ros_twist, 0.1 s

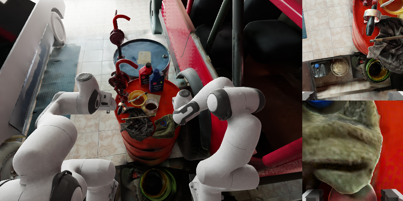R 465 -177 21, 0 0 -100, 98 22 0, 61. L 330 314 297, -1 0 -100, 1 -100 0, 78. Camera -144 34 1101, 57 -1 -82, 1 -100 2

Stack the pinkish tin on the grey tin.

right_twist: {linear: {x: 0.001, y: 0.000, z: -0.019}, angular: {x: 0.00, y: 0.00, z: 0.00}}
right_gripper: {position: 0.062}
left_twist: {linear: {x: 0.000, y: 0.000, z: 0.000}, angular: {x: 0.00, y: 0.00, z: 0.00}}
left_gripper: {position: 0.078}
